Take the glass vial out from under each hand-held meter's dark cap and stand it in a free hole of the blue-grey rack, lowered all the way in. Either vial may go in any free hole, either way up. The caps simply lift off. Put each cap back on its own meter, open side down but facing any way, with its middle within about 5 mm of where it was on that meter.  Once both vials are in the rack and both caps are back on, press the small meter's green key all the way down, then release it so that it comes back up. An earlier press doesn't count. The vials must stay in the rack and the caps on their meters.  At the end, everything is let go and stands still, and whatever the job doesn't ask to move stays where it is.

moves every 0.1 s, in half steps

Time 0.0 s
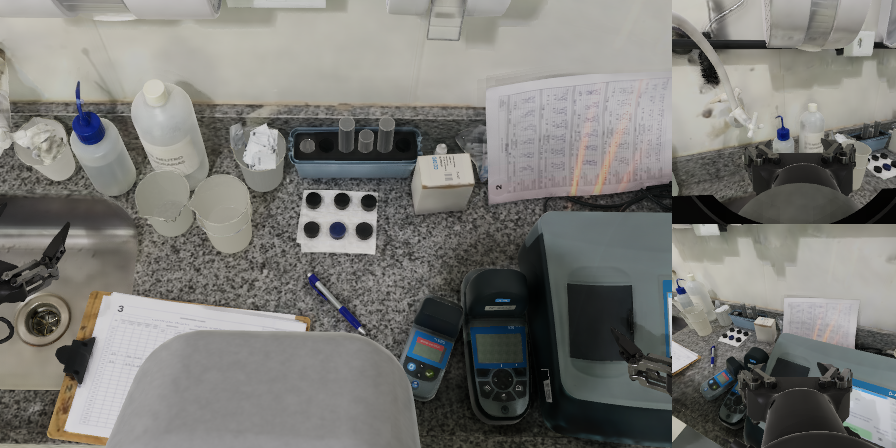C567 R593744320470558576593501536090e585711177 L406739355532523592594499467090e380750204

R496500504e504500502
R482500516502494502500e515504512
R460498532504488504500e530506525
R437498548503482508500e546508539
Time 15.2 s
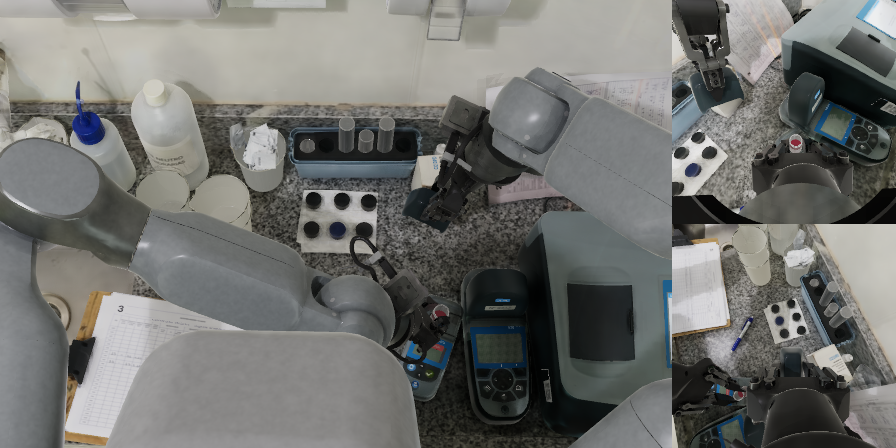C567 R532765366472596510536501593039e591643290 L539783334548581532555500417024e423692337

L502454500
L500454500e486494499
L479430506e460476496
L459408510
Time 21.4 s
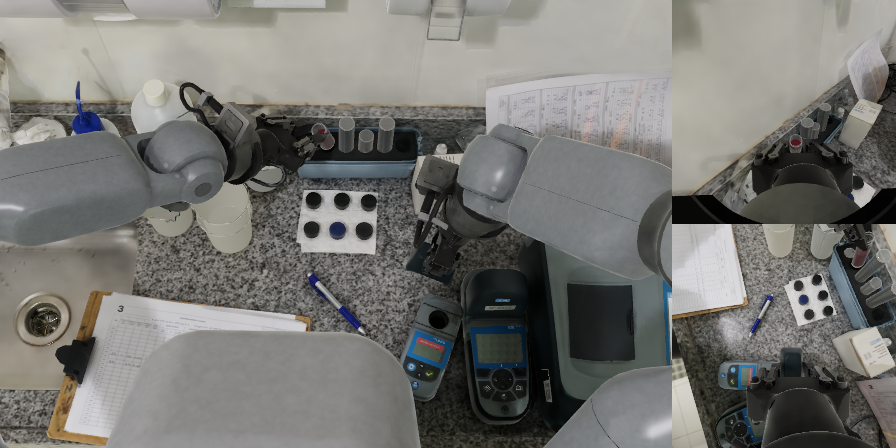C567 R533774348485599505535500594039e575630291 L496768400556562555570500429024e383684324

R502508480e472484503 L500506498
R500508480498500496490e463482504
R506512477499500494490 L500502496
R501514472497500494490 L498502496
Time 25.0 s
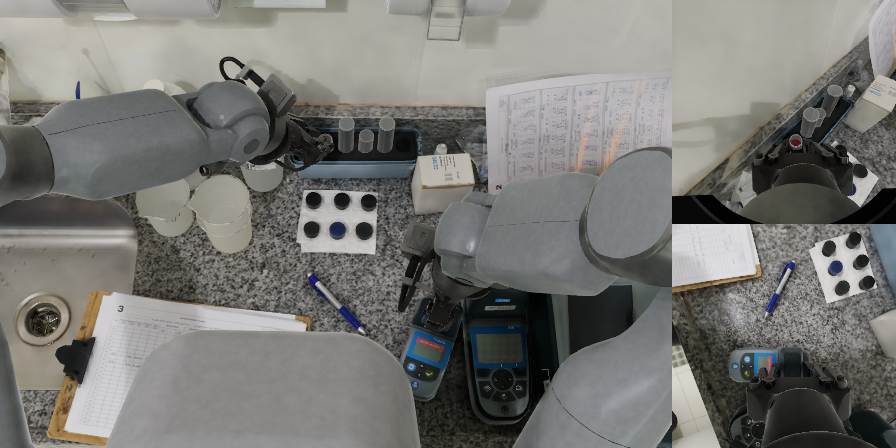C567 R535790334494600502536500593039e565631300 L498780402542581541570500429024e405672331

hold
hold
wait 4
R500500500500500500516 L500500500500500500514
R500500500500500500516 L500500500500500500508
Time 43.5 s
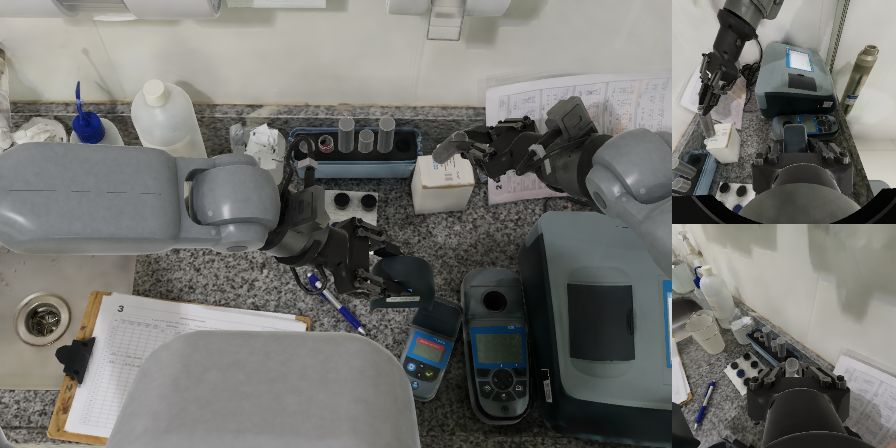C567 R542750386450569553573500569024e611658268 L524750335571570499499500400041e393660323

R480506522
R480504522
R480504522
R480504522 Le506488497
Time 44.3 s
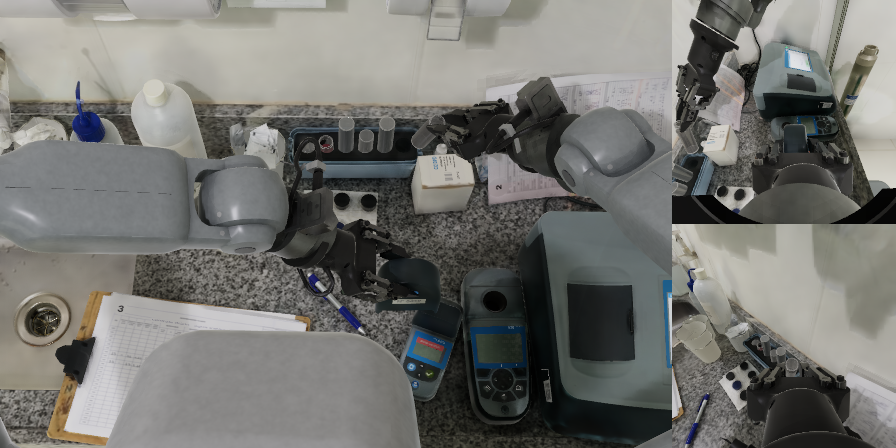C567 R535752393450569553573500569024e606655279 L527751334571570499498500400041e397659324

R484510516 L529502509
R484510518 L529504511
R484510518498498500490 L531504509
R484508518 L531504509
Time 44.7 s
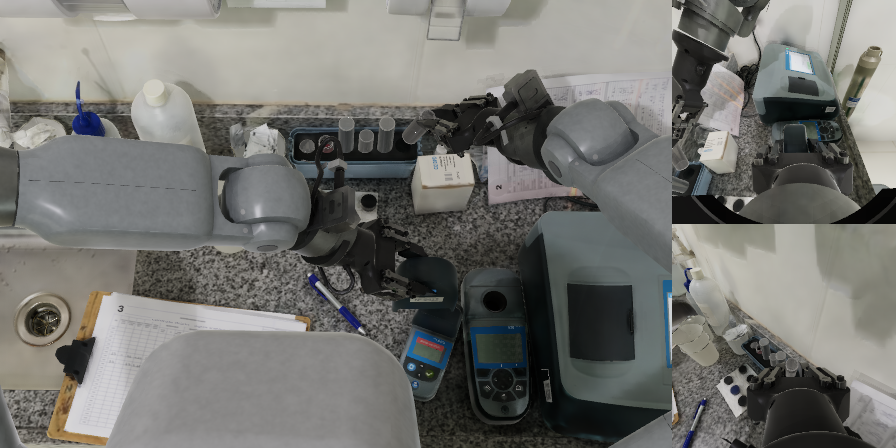C567 R532754396450569552572501569024e603655284 L533752335571570499498500400041e402660327

R486506515 L523502508
R491512507 L521504508
R498516504 L525504509
R500518502 L529504507
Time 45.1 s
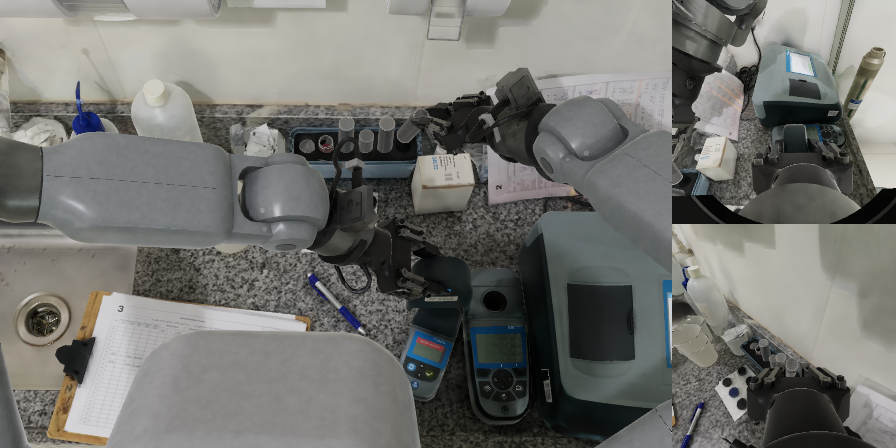C567 R530756398450569552572501569024e602655287 L537753336571570499498500400041e407661328

R500518502 L531504509
R500518502 L531504511
R500518500 L529504511e521518512
R500518502 L529504511e519522512
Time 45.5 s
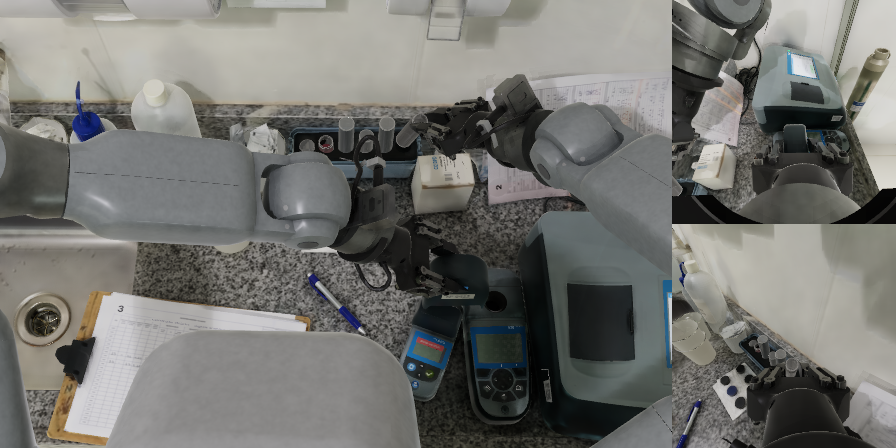C567 R530760398450569552572501569024e602656288 L543754337571570499498500400041e412664330

R500514502 L523504506
R500510502 L525502507
R500506502 L527504509
R500506502 L531504509
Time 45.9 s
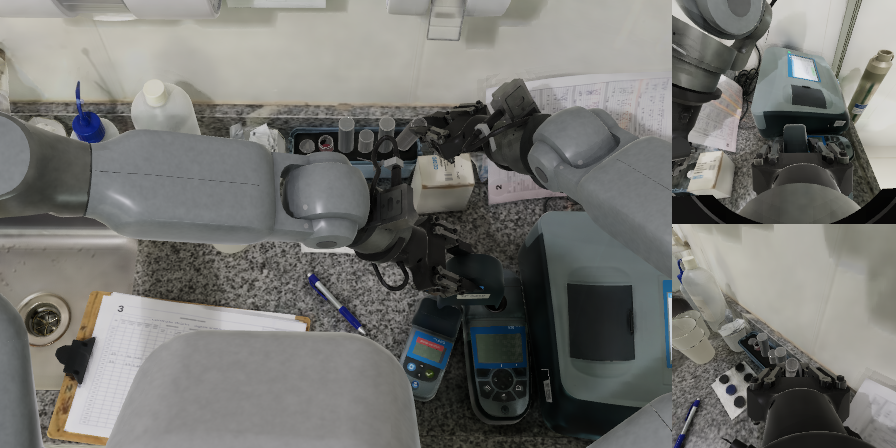C567 R530762398450569551572501569024e601657289 L548755337571570499498500400041e416666332

R500506502 L529506511
R502506502 L529504511
R502506502 L529506509e521522508
R500506502 L531504509e521524508
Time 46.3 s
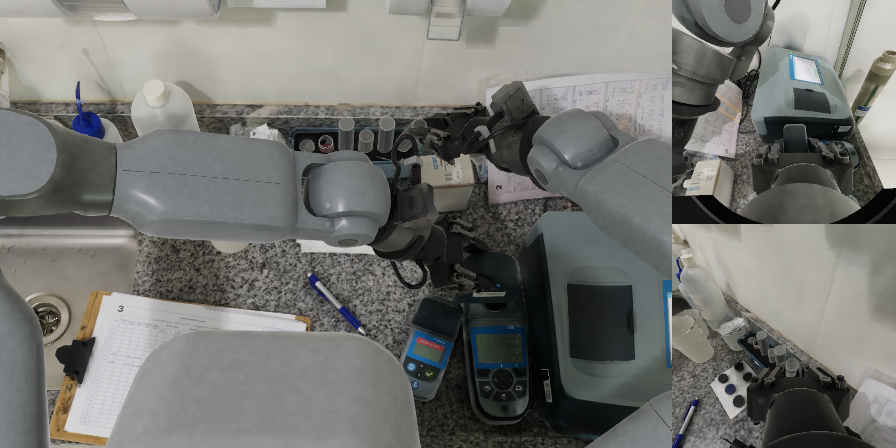C567 R530763398450569551572501569024e601658290 L554757338571570499498500400041e421669333

R500504500 L523504506
L517510508
R502502498 L515520510
R504502498 L515526508
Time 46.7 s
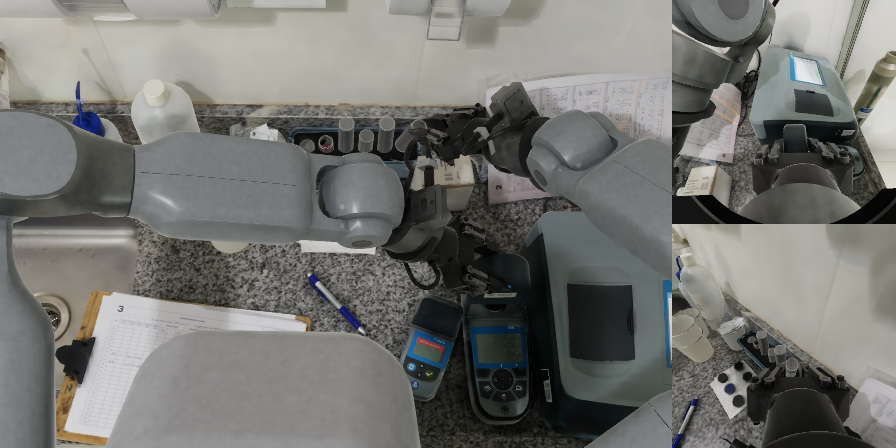C567 R530763398450569552572501569024e601658290 L558759339571570499498500400041e424672335

R504502496 L513528507
R504502496 L513528507e511532507
R504502496 L511522507e507532507
R502502500498500498490 L508522505
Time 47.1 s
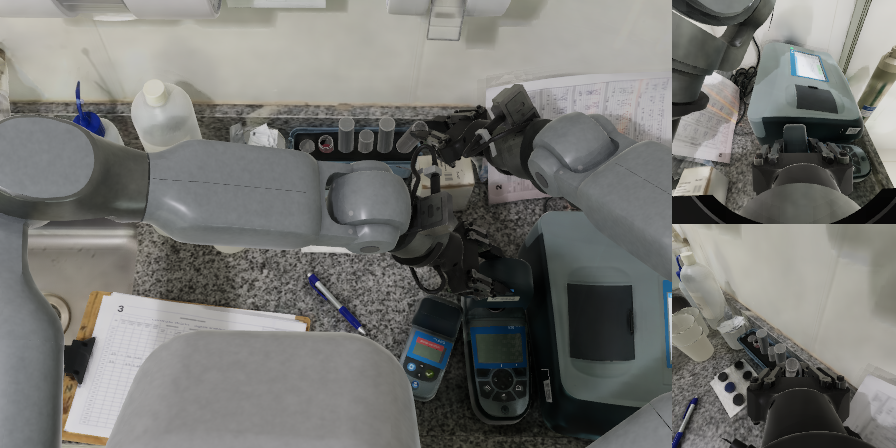C567 R531764397450570551572501569024e601658290 L560764339571570499498500400041e426678336

R500504502496500496490 L506524505
R497502506494500495490 L502530504
R495502508494500495490 L500532504
R495502506497500494490 L500530504e498532504
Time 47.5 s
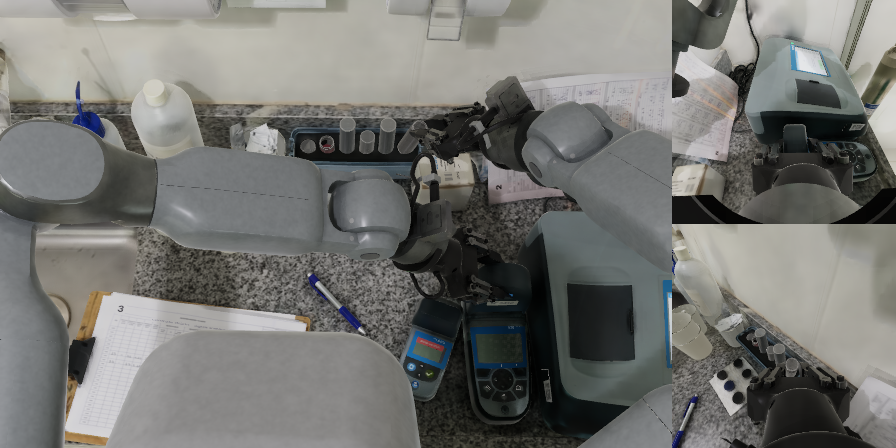C567 R530765398453573549573501569024e599656292 L560770339571570499498500400041e427681336

R494502503 L500524504e496532504
R491504509489500491490 L502518504
R489508513482500484490 L503516506
R486500515489498487490 L502512504
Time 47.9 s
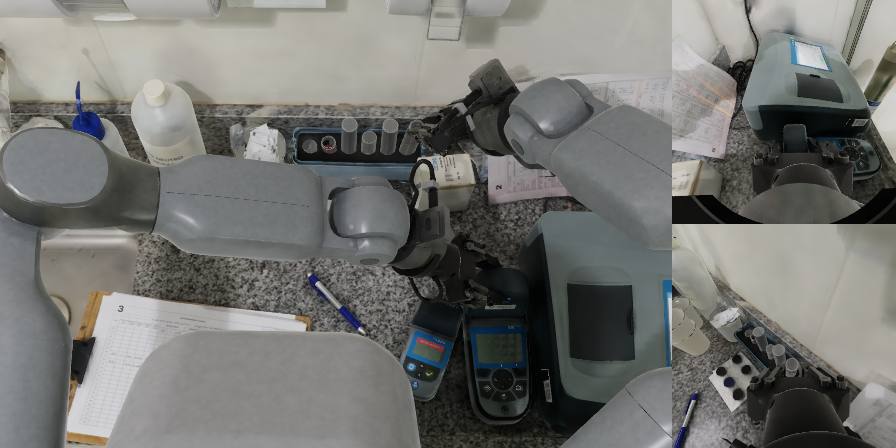C567 R529766399459580543573501568024e593653297 L560774339571570499499500400041e427686337

R485504510493498491490 L500510504
R489510507489498491490 L502506504e496518502
R489510509489498489490 L502506504e494520501
R489508509493498491490 L502502504
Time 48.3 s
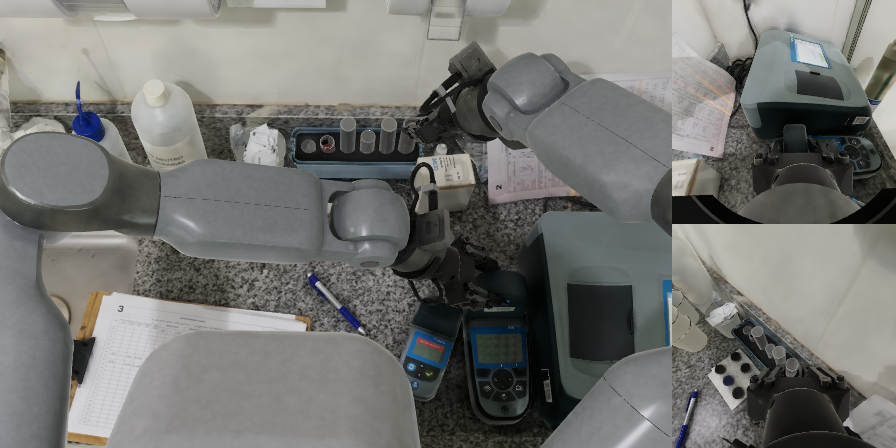C567 R528768401464586537573501569024e587651302 L560775339571570499498500400041e426689337

R491510505496498496490 L501500506
R496510502e479492512 L500500504
R498510500e481490510
R502512498
